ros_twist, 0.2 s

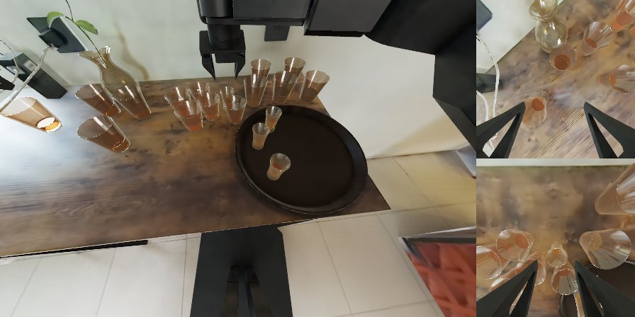R 620 74 116, 25 3 -97, 11 -99 0, 57. L 506 560 169, 38 -23 -90, -58 -82 -3, 96. Base. Camera 216 26 327, 50 1 -86, 2 -100 0

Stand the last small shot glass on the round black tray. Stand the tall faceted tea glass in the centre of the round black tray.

right_twist: {linear: {x: 0.016, y: -0.008, z: 0.019}, angular: {x: -0.04, y: -0.09, z: -0.01}}
right_gripper: {position: 0.057}
left_twist: {linear: {x: 0.048, y: 0.198, z: -0.078}, angular: {x: -0.05, y: 0.07, z: 0.22}}
left_gripper: {position: 0.098}
cmd_vel: {linear: {x: 0.000, y: 0.000}, angular: {z: 0.00}}
